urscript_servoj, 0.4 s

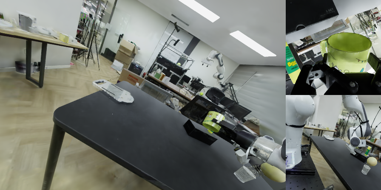R joints 20 32 -29 -128 137 114 -127, 671 33 174, 81 51 -28, -39 83 40, 83. Camera 120 479 306, 93 2 -36, 20 -85 48
servoj([0.3525, 0.5603, -0.4988, -2.2333, 2.3852, 1.9917, -2.2152])
rq_move(5)

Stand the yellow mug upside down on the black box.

servoj([0.3683, 0.5755, -0.5563, -2.2346, 2.4112, 1.9318, -2.5126])
rq_move(128)
